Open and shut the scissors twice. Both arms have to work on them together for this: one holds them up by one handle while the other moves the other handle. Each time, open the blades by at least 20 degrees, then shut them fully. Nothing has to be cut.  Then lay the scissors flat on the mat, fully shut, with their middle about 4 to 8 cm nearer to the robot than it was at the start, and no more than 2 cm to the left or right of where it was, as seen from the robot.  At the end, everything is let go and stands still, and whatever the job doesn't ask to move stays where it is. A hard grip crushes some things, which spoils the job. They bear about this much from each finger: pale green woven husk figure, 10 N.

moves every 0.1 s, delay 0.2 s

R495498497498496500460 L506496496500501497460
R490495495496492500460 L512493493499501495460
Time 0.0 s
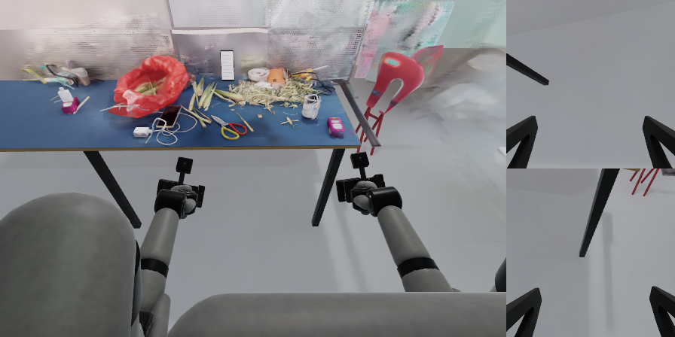C546 R583658384512565575598480501090e575605266 L443662382486569571597523497089e454605266

R484492491493487499460 L522491487498502491464
R481492487491485499477 L525492481497503489484
R480491486491484499493 L527490480498503488500
R481490486492483499500 L526489480498503489500
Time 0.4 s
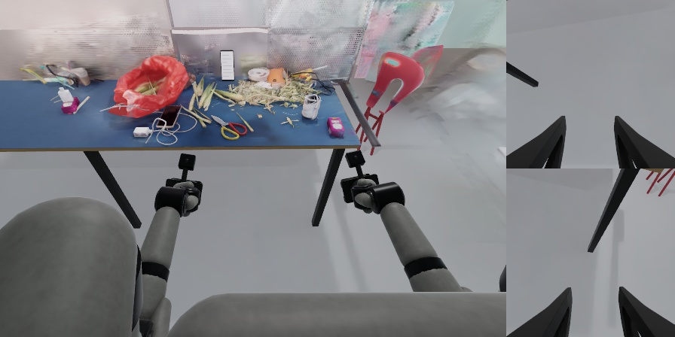C546 R577656381502570571597481515035e578604265 L450657380494569572599514495039e455606263

R481488488492483499500 L526489481498503489500
R482488489492484499500 L527489481498503488500
R481488489492483499500 L526489481498503488500
R481488488491483499500 L528489481498503488500
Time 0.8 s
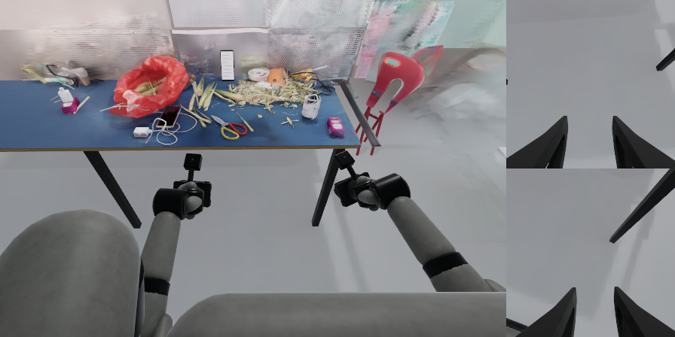C546 R565653374484579559589486543031e588598265 L463650372510570571599496490037e456609256

R482487488491484498500 L529488482498503488500
R482486489492484498500 L529487482498503487500
R482487489492484499500 L529487483498503487500
R485488490493485499500 L527488484498502488500
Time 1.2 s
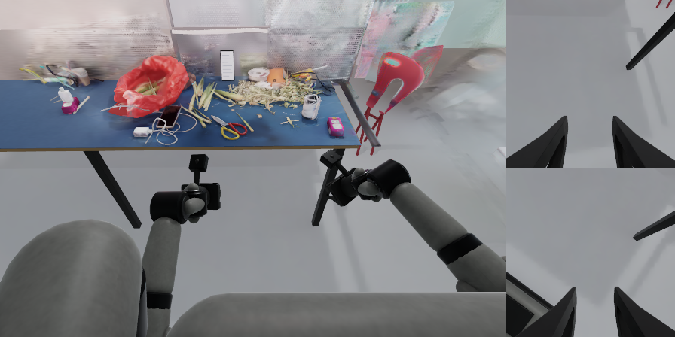C546 R555649368471586542576493565031e595591270 L474644365525568569597479485037e459611250

R493491495496491499500 L518493489498502492500
R495493496496492498500 L514495491498502494500
R494495494495492498500 L514494491499502494500
R494494496496493499500 L515493491499501494500
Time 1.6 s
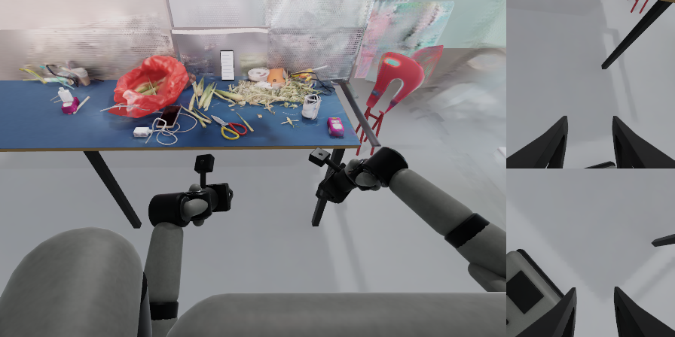C546 R548646364465589530564500577031e598584275 L482640360534566567593468483037e463612247

R499494498498494498500 L513496491499501494500
R501497497498495498500 L509497494499501496500
R501498498498496499500 L508498495499501497500
R501497500499497499500 L508498496499501497500
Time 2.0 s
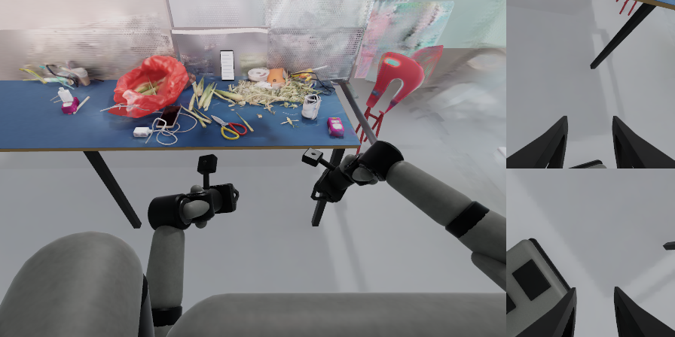C546 R544644362462590522556504583031e599581278 L486637358539564566591462483037e465612246

R500497499499497499500 L509498495499501496500e497499498
R500498498498497499500 L509498494499501496500e495499498
R500498499498496498500 L506499495
R502498501499497498500 L504500496499501499500
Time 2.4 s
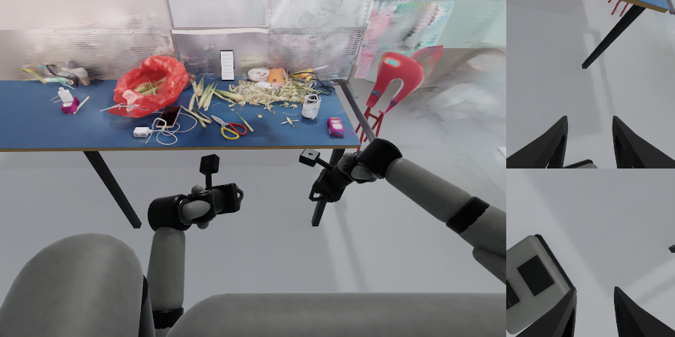C546 R542643360461590518553506585031e599579279 L489636356543562565589457482037e466613245

R502497502 L502500498
R503499502 L500501499
R504500501 L500502499
R504500501 L500502499
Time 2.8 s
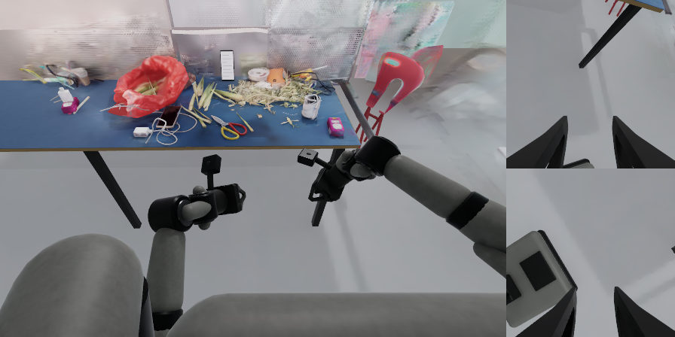C546 R542643360461591516551507586031e599577280 L490635356544562565588456482037e465612245

R503500501 L500501499
hold
hold
hold
hold
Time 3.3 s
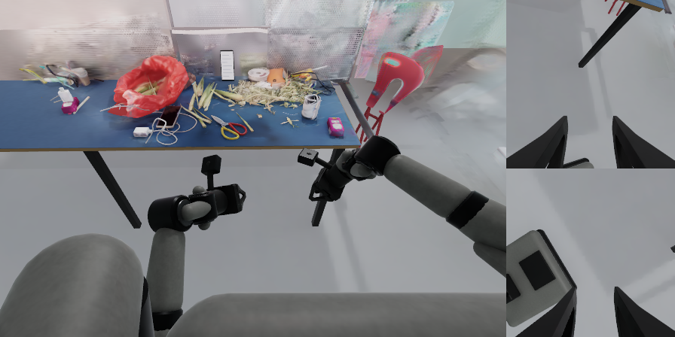C546 R542643361462591516550506586031e599577281 L490635355544562565588456482037e465612245

B505502501
B509504500
B514506500
B517508500
B518508500
B518508500
B518508500
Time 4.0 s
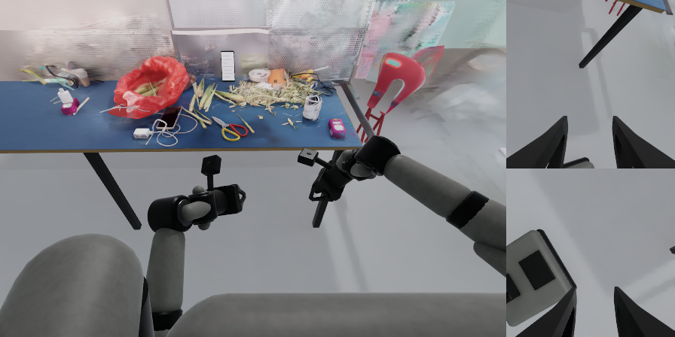C546 R543643361462591516550506586031e599577280 L490635355544562565588456482037e465612245

B518508500
B518508500
B518508500
B518508500
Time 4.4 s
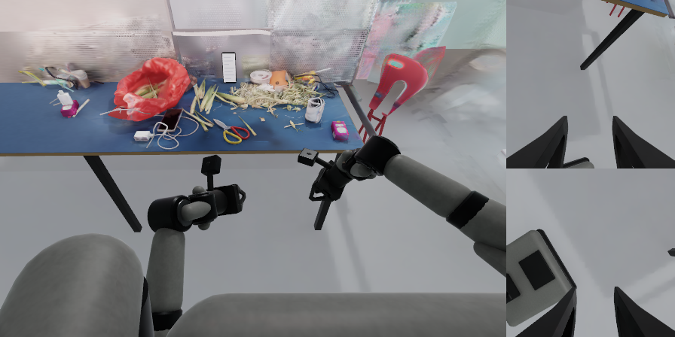C546 R543643361462591516550506586031e599577280 L490635355544562565588456482037e465612245

B518508500
B517508500
B517508500
B517508500
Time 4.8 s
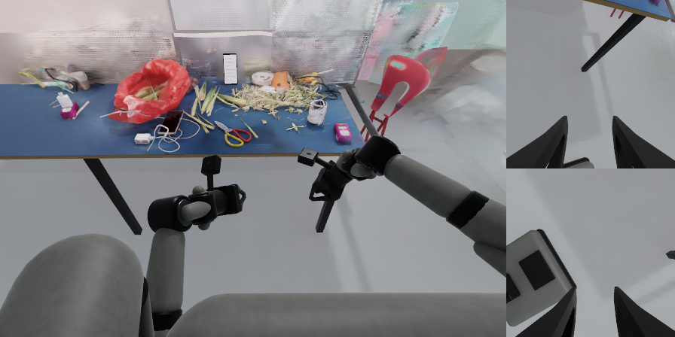C546 R543643361462591516550506586031e599577280 L490635355544562565588456481037e465612245

B518508500
B518509500
B518509500
B518509500
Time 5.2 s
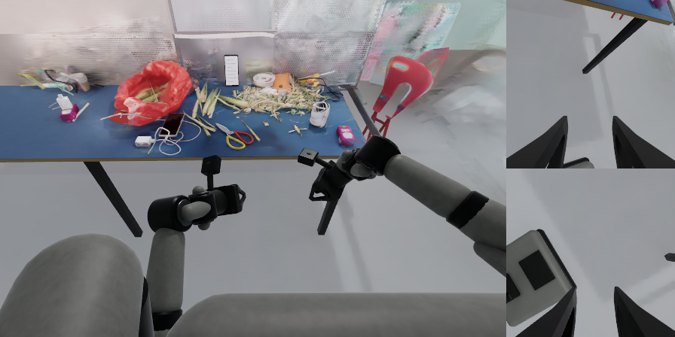C546 R543643361462591516550506586031e599577280 L490635355544562565588456481037e465612245

B518508500
B518508500
B518508500
B518508500
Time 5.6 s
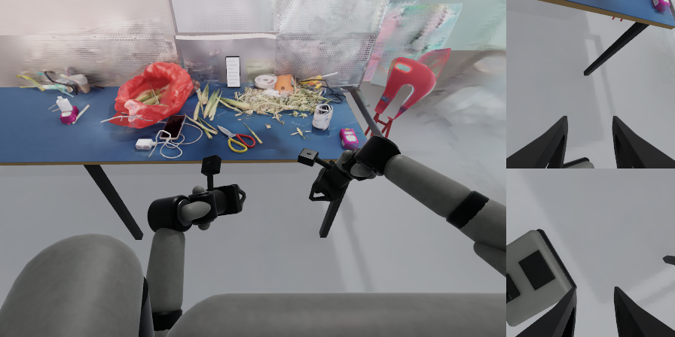C546 R543643361462591516550506586031e599577280 L490635355544562565588456481037e465612245

B518508500
B518508500
B518508500
B518508500
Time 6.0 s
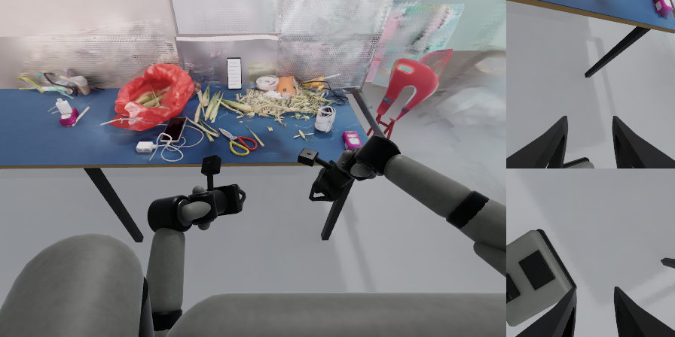C546 R543643361462591516550506586031e599577280 L490635355544562565588456481037e465612245

B518508500
B517508500
B517508500
B517508500
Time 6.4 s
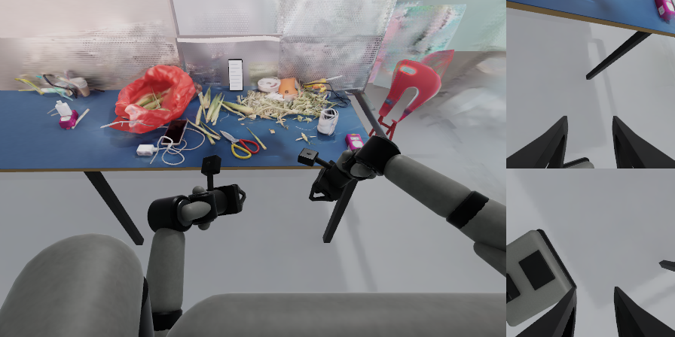C546 R543643361462591516550506586031e599577280 L490635355544562565588456481037e465612245

B518508500
B518508500
B518508500
B518508500
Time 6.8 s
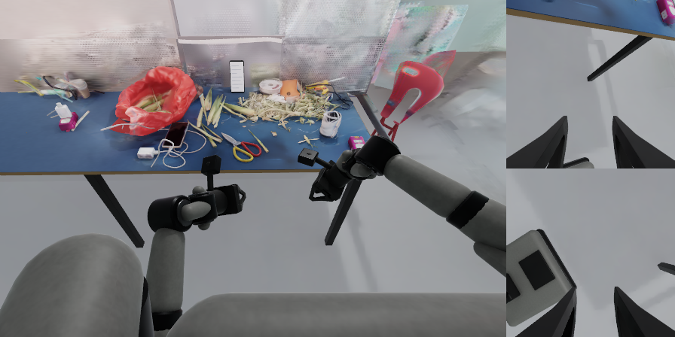C546 R543643361462591516550506586031e599577280 L490635355544562565588456481037e465612245

B518508500
B518508500
B518508500
B518509500
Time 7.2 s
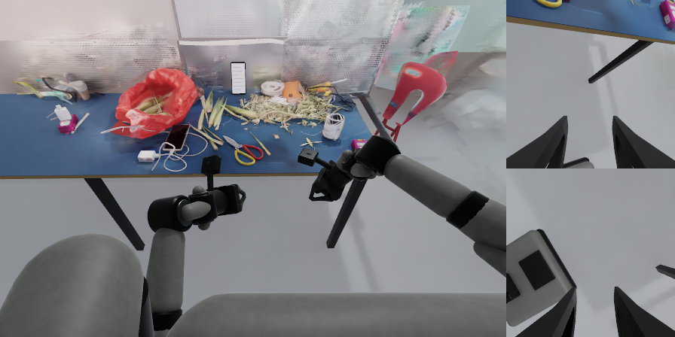C546 R543643361462591516550506586031e599577280 L490635355544562565588456481037e465612245

B518509500
B518509500
B518508500
B518508500
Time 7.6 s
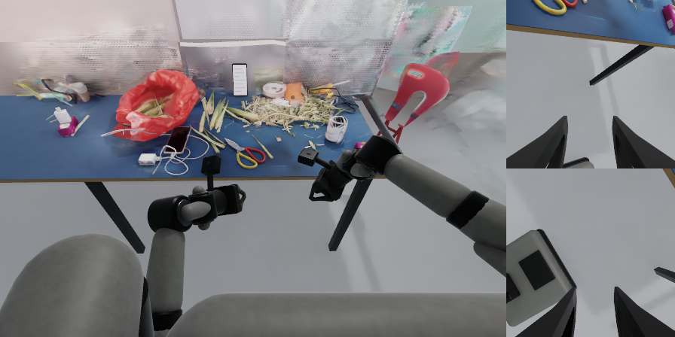C546 R543643361462591516550506586031e599577280 L490635355544562565588456481037e465612245

B518508500
B517508500
B517508500
B517508500
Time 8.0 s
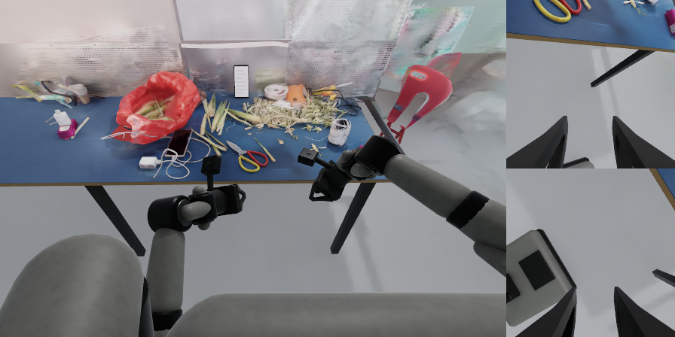C546 R543643361462591516550506586031e599577280 L490635355544562565588456481037e465612245

B518508500
B518508500
B518508500
B518508500
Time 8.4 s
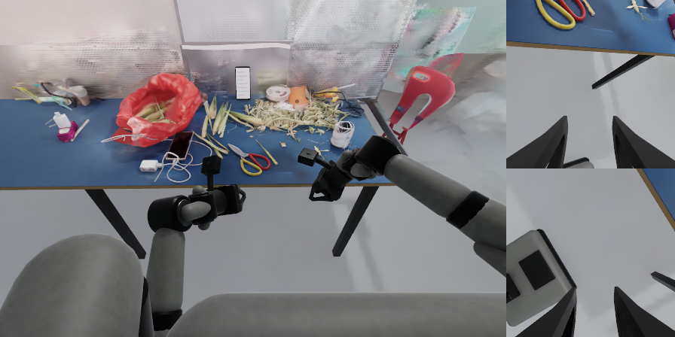C546 R543643361462591516550506586031e599577280 L490635355544562565588456481037e465612245

B518508500
B518508500
B518508500
B518508500
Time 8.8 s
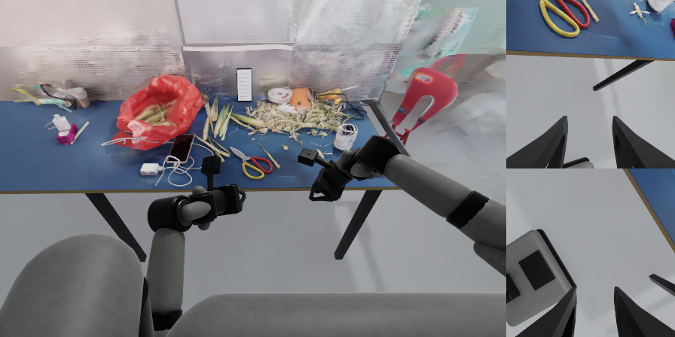C546 R543643361462591516550506586031e599577280 L490635355544562565588456481037e465612245

B518508500
B518508500
B518508500
B518508500
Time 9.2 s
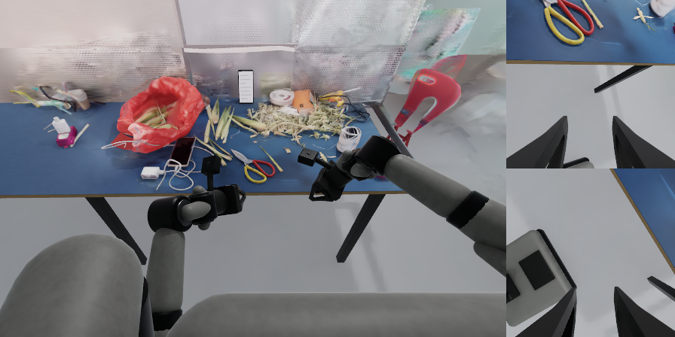C546 R543643361462591516550506586031e599577280 L490635355544562565588456481037e465612245

B518508500
B517508500
B517508500
B517509500
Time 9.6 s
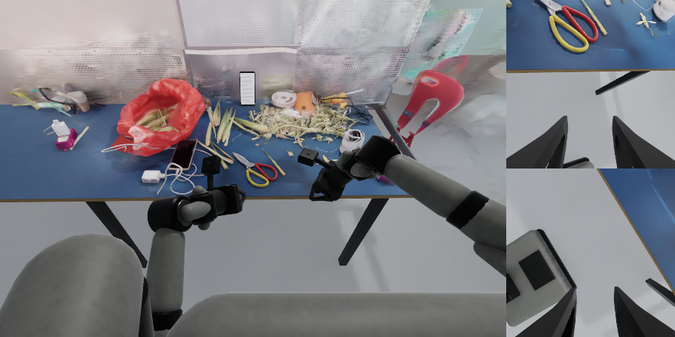C546 R543643361462591516550506586031e599577280 L490635355544562565588456481037e465612245

B518508500
B518508500
B518508500
B518508500
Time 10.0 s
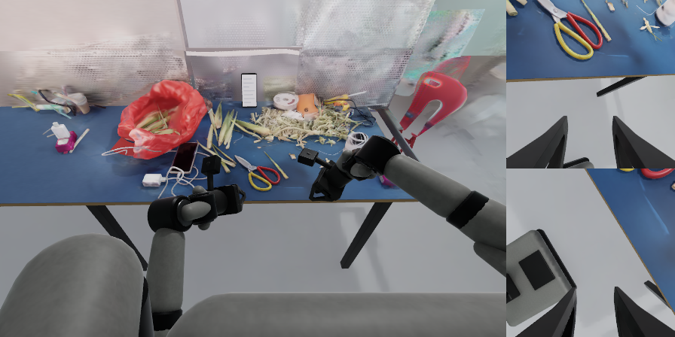C546 R543643361462591516550506586031e599577280 L490635355544562565588456481037e465612245

B518508500
B518508500
B518508500
B518509500
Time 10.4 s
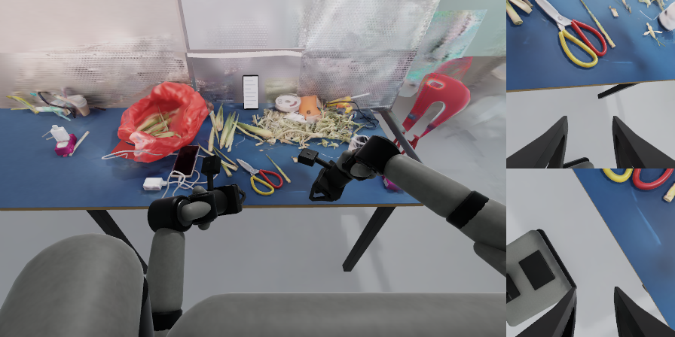C546 R543643361462591516550506586031e599577280 L490635355544562565588456481037e465612245

B518509500
B518508500
B518508500
B518508500
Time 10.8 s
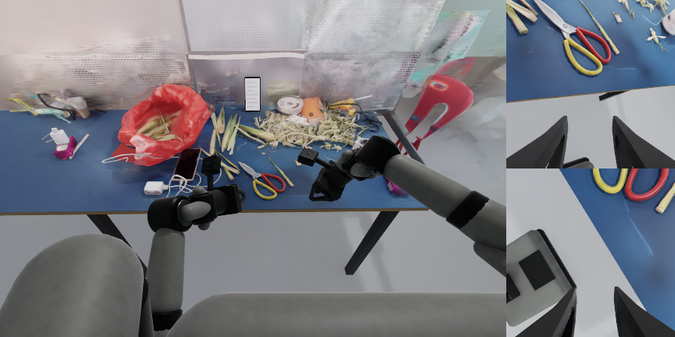C546 R543643361462591516550506586031e599577280 L490635355544562565588456481037e465612245

B518508500
B518508500
B517508500
B517508500
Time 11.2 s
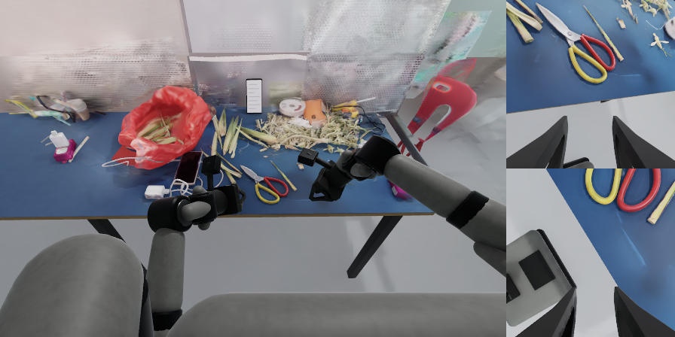C546 R543643361462591516550506586031e599577280 L490635355544562565588456481037e465612245

B517508500
B518508500
B518508500
B518508500
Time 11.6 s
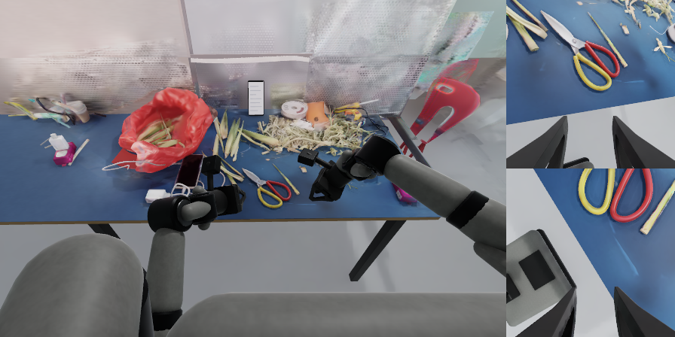C546 R543643361462591516550506586031e599577280 L490635355544562565588456481037e465612245

B518508500
B518508500
B518508500
B518509500
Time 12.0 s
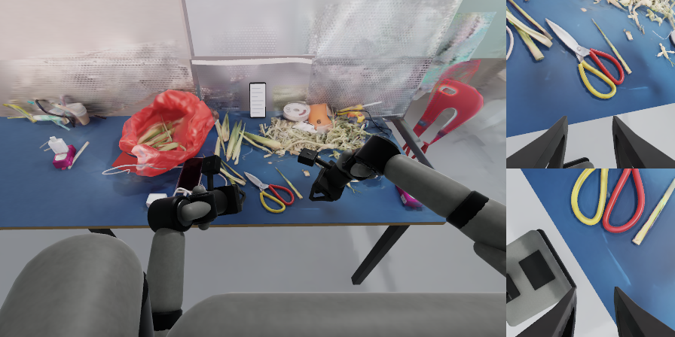C546 R543643361462591516550506586031e599577280 L490635355544562565588456481037e465612245

B518509500
B518509500
B518508500
B518508500
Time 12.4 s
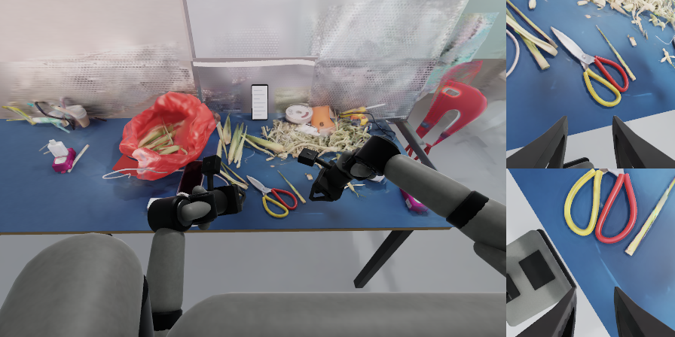C546 R543643361462591516550506586031e599577280 L490635355544562565588456481037e465612245

B518508500
B517508500
B517508500
B517508500
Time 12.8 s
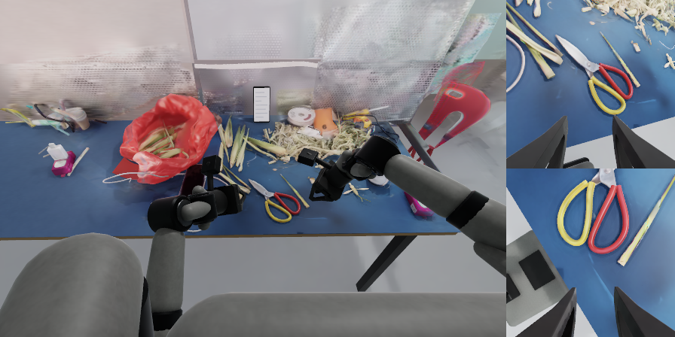C546 R543643361462591516550506586031e599577280 L490635355544562565588456481037e465612245

B518508500
B518508500
B518508500
B518508500
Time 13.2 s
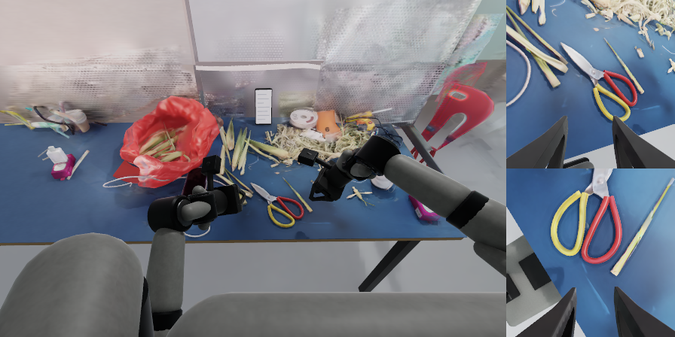C546 R543643361462591516550506586031e599577280 L490635355544562565588456481037e465612245

B518508500
B518508500
B518508500
B518508500
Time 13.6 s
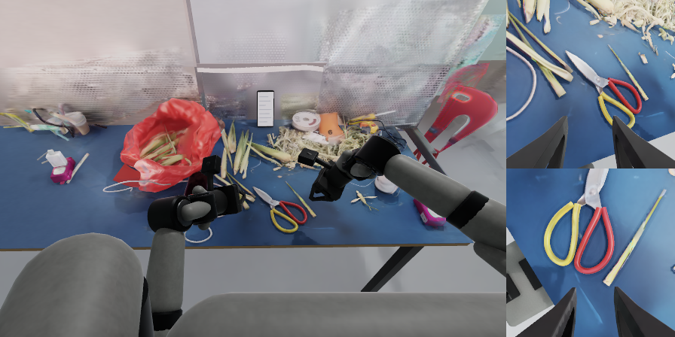C546 R543643361462591516550506586031e599577280 L490635355544562565588456481037e465612245

B518508500
B518508500
B513506500
B508504500
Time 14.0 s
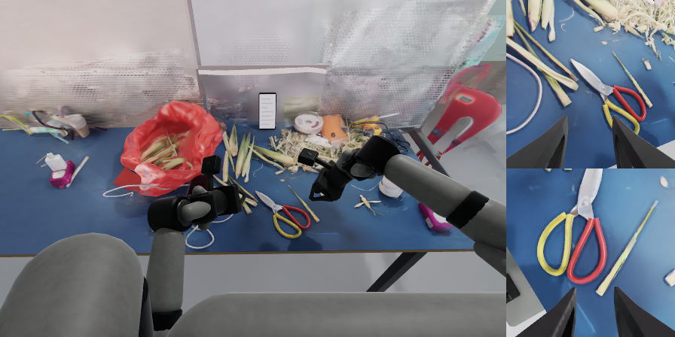C546 R543643361462591516550506586031e599577280 L490635355544562565588456481037e465612244

hold
hold
hold
hold
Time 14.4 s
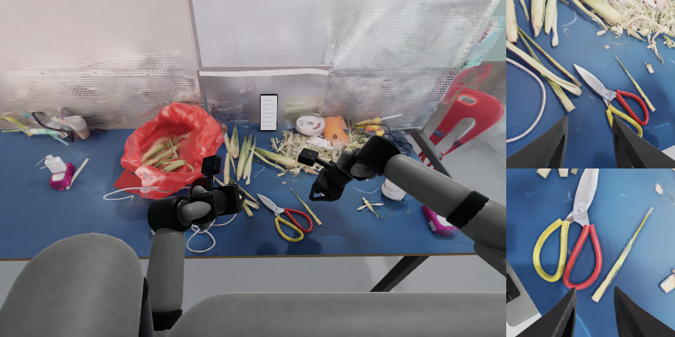C546 R543643361462591516550506586031e598577281 L490635355544562565588456481037e465612245

R496514503498500494492
R492527506496499487493
R486521505496499490500
R485514506498498492500
R493515508498499491500
R494518503497499491500
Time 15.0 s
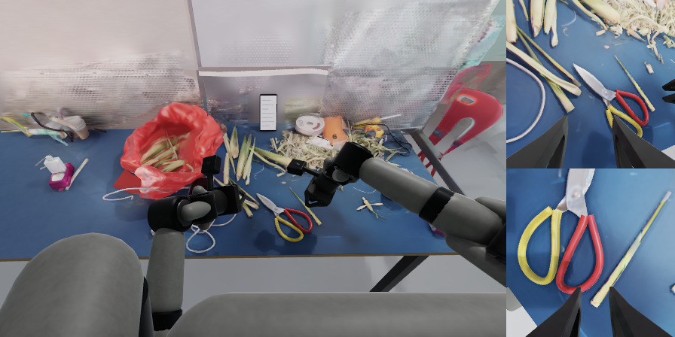C546 R541653363477597511550502587023e590578288 L490635355544562565588456481037e465612245

R491514501497499493500
R492506501498499497500
R495503503
R498506501
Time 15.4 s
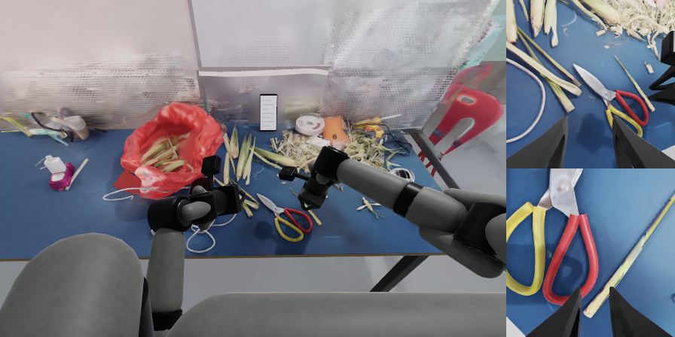C546 R539660363487599507549501587023e583578292 L490635355544562565588456481037e465612245

R498509499
R496507500
R496507500
R498509500
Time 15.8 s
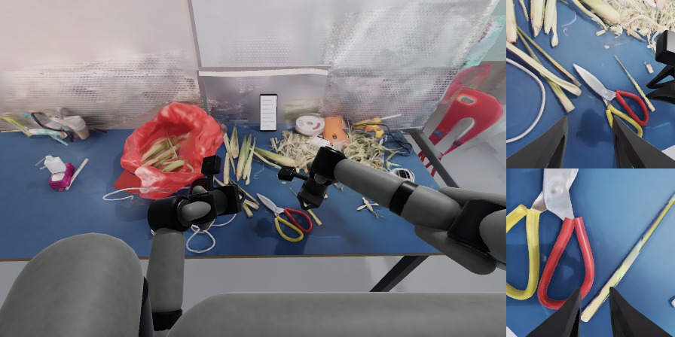C546 R540661364487599507549500587023e582578293 L490635355544562565588456481037e465612245

R498508500
R498504500
R497501500
R498501500
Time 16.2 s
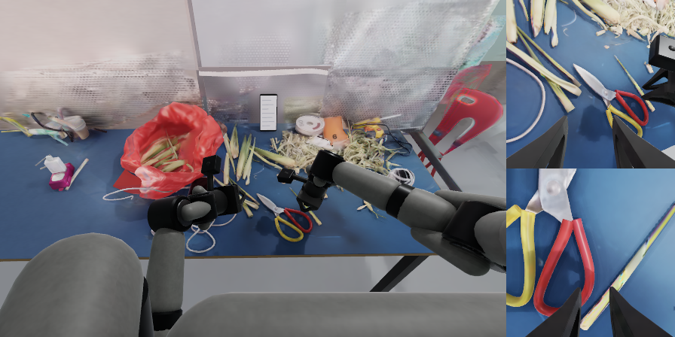C546 R540663364488599507549500587023e581579293 L490635355544562565588456481037e465612245

R498501500
R498501500
R498500500
hold
hold
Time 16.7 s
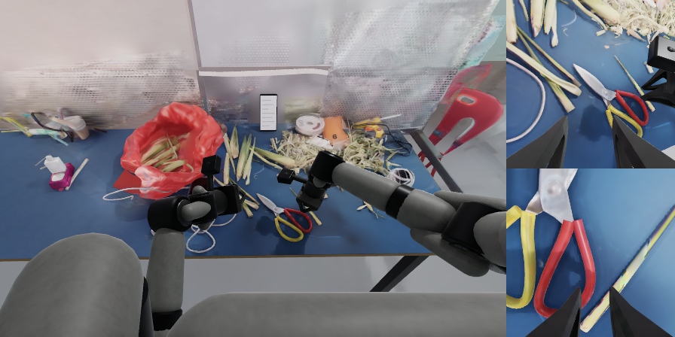C546 R540664364487599507549500587023e580579293 L490635355544562565588456481037e465612245

hold
R498506500
R497512500
R498514498
R499513497
R500509499
R500506500
